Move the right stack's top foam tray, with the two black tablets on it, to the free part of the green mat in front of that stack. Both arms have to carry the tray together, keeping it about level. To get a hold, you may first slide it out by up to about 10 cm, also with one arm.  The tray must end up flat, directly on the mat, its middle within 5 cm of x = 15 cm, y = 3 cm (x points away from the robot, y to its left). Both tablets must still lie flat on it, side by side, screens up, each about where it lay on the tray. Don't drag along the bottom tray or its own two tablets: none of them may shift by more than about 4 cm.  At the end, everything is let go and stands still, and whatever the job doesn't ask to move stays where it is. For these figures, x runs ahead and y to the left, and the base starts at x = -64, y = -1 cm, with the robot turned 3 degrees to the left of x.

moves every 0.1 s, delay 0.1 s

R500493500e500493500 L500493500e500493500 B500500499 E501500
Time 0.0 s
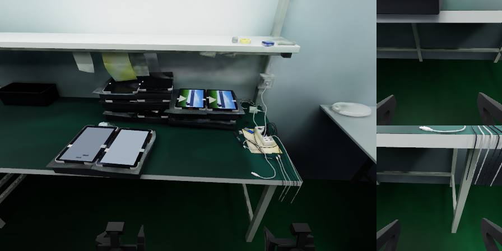C535 R579659328500535594600501500089e571648169 L455657328500534594600502499089e459647169 E500536

R499485500e501486500 L503483501e500486501
R499479500e501480500 L503477501e500480501
R500476500e501477500 L502476501e500478501
R500476500e501477500 L502476501e500478501
R500476500e501477500 L502475501e500478501
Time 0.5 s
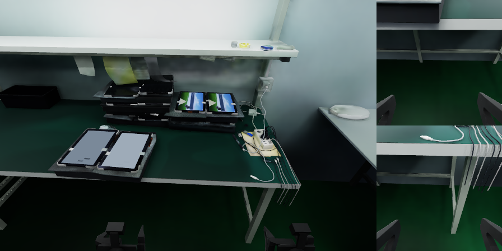C535 R577656328499535594600501501089e570645169 L453653326499534594600502501089e459645167 E500536

R500476500e501477500 L502475501e500478501
R500476500e500477500 L502476501e500478501
R499477500e500477500 L502476501e500477501
R499477500e500477500 L502475501e500477501
R500477500e500477500 L502475501e500477501
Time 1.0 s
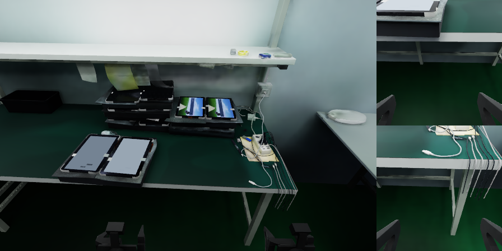C535 R579654326499535594600501500089e573644167 L456652325499534594600502500089e461643165 E500536

R500477500e500477500 L501476500e500477500
R500477500e500477500 L501477500e500477500
R499477500e500477500 L501477500e500477500
R499477500e500477500 L501476501e500478501
R500477500e500477500 L501476501e500478501
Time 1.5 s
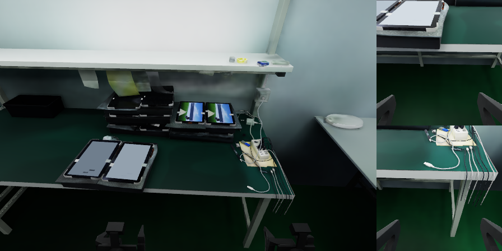C535 R577657326500535594600501500089e570646167 L454654325499534594600502500089e458646165 E500536

R500477500e500477500 L501477500e500477500
R500477500e500477500 L501477500e500477500
R500477500e500477500 L501477500e500477500
R500477500e500477500 L501476500e500477500
R500477500e500477500 L501476500e500477500
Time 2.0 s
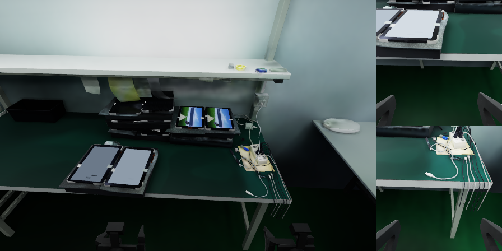C535 R575657326500535594600501500089e567647167 L452654325500534594600502499089e456646166 E500536

R500481500e500482500 L501481500e500482500
R500489500e500489500 L500488501e500489501
R499495500e500494500 L500495501e500494500
R499498500e500496500 L501498500e500496500
Re500496500 L501498500e500496500
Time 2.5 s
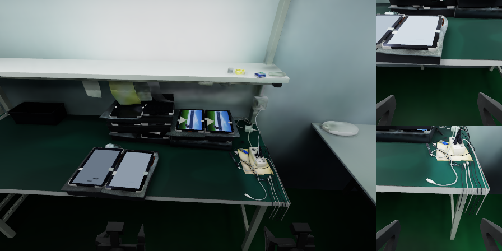C535 R572657328500535594600501500089e565647169 L449654327499534594600502500089e454646168 E500536

Re500496500 Le500496500
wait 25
B505500499
B510500499
B515499500
B518499500
B520499500
B520499500
B520498500
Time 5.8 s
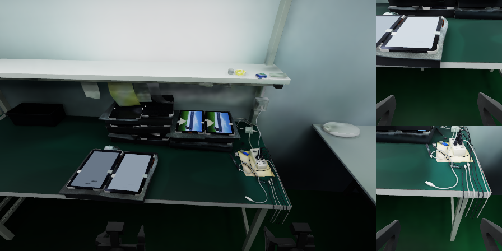C535 R577658327500535594600501500089e569648168 L453656327500534594600502499089e457648167 E500536

B520498500
B520498500
B520498500
B520498500
B520498500
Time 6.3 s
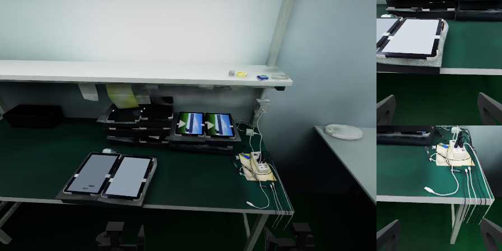C535 R578657327501535594600501499089e569647168 L454655327500534594600502499089e458646168 E500536

B520498500
B520498499
B519498500
B519498500
B519497500
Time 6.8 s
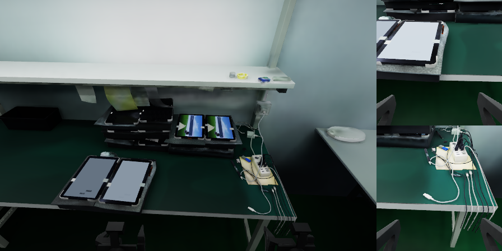C535 R577660330500535594600501500089e569650171 L454658330500534594600502499089e458650171 E500536

B520497500
B520497500
B520498500
B520498500
B520498500
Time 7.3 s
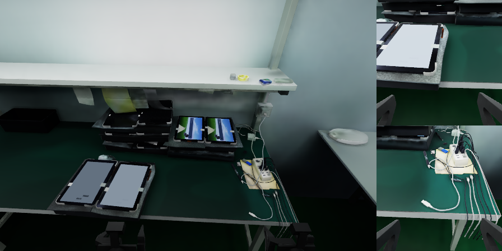C536 R577656327499535594600501501089e571646168 L454654325499534594600502500089e460646166 E500536

B520498500
B520498500
B520498500
B520498500
B520498499
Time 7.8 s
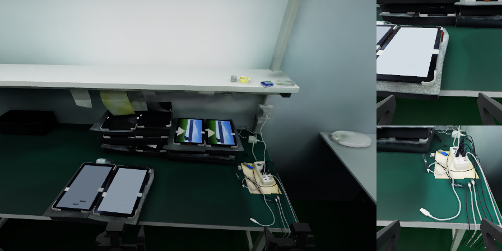C535 R577657327501535594600501499089e568647168 L454655328501534594600502498089e456647168 E500536

B520498500
B520498500
B520498500
B520498500
B519498500
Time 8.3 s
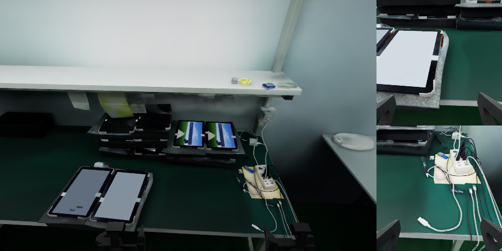C535 R573655330499535594600501501089e567646170 L450653328499534594600502501089e456645168 E500536

B519498500
B519498500
B520497500
B520497500
B520497500
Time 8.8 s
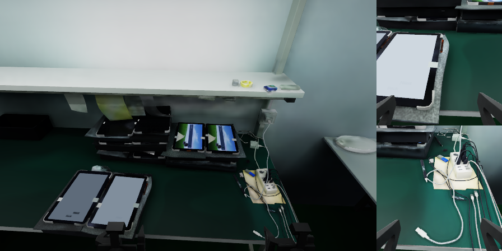C536 R575660328500535594600501500089e568650169 L452657327499534594600502500089e457649167 E500536

B520498500
B520498500
B520498500
B520498500
B520498500
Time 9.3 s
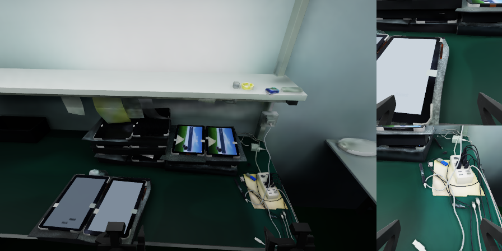C535 R580661327500535594600501500089e572651167 L457659326500534594600502500089e461651166 E500536

B515498500
B510498500
B505499500
hold
hold
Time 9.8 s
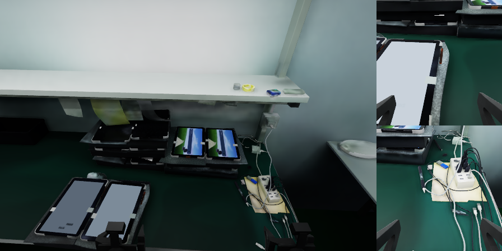C535 R578655328500535594600501500089e571646168 L455653327500534594600502500089e459645167 E500539

hold
E500587
E500587
E500543
hold
hold
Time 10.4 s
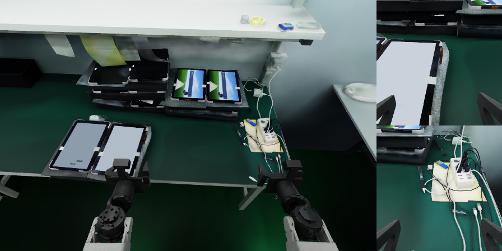C552 R578654325500535594600501500089e571645167 L455652325500534594600502499089e457644167 E500552

R497496507502499492500 L505497508502502508500
R492495515503497484500 L510495516503503516500
R488492523504495480500 L516491525504504520500
R489490526504496480500 L514491528505504519500
R488490529505496480500 L516490532505505519495
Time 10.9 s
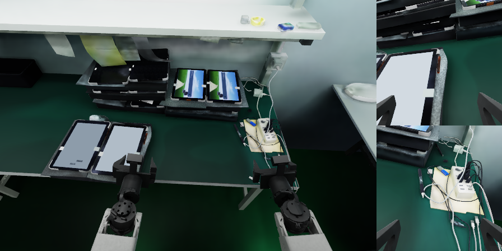C552 R574652332504530595597476503089e576646172 L460650333497529596596526495089e452646173 E500552

R486490531504496481500 L516491533504504519495
R493494521502498488500 L510493523503502512500
R494493522503498488500 L510493523503502511500
R490495525503497485500 L512496527503503515500
R489498522502497488500 L513498523502503512500
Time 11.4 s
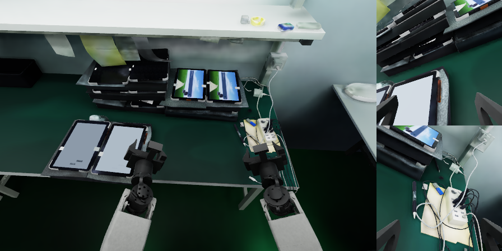C552 R567650344506524597587451507089e584649185 L468648345495523597586551492084e445649187 E500552

R493493525503498488495 L510494527503503511500
R491495528503498485495 L511494531504502515500
R489499524502497487500 L514497526503503513500
R493496526503498487500 L512497529503503512494
R492498529503498485500 L511498531504502515494
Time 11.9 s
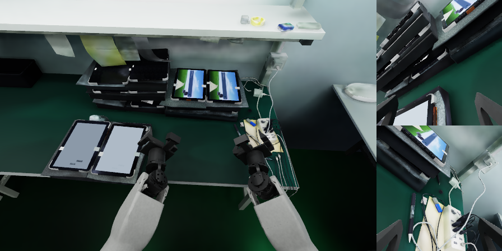C552 R562648355508518598574433506084e589651199 L475648357496517598573568491081e441651203 E500552

R491501525502498488500 L510500526503502513500
R493499527503498487500 L510501529503503512500
R492501529503497484500 L511501532504503515500
R493504524502497487500 L508502526503502512500
R496502526503498487500 L509502528503502512500
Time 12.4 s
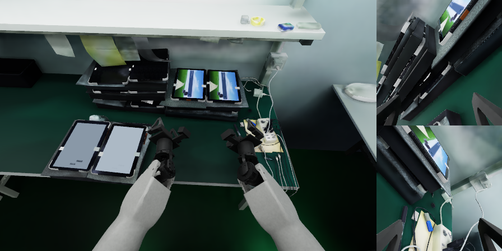C552 R556651368506513599555417508084e593651213 L481652371497512599554584492078e438650217 E500552

R494503529504498484500 L510502531504503516500
R493506523501498488500 L509505524502503513500
R496502524502498487495 L505502526503503512495
R496501524504497485495 L504502527504503514495
R497506521502498488500 L506505522502502512500
